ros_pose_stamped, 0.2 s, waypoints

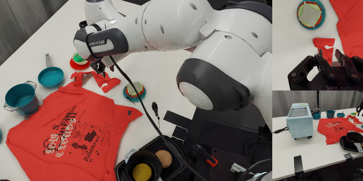R 619 -332 99, 0 0 -100, 52 85 0, 42. Camera 341 237 847, 15 -56 -82, -96 -27 0
pose: {position: {x: 0.6192, y: -0.3325, z: 0.0989}, orientation: {x: -0.270, y: -0.963, z: -0.001, w: 0.002}}
gripper: {position: 0.0422}

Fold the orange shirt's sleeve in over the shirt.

pose: {position: {x: 0.6169, y: -0.3359, z: 0.0680}, orientation: {x: -0.279, y: -0.960, z: -0.001, w: 0.002}}
gripper: {position: 0.0426}
